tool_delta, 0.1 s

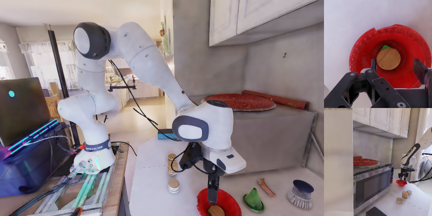R 164 443 367, 1 100 -1, 40 1 91, 58. Camera 523, -1 28 96, 100 5 0

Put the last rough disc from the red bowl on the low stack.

R480499515499502507501
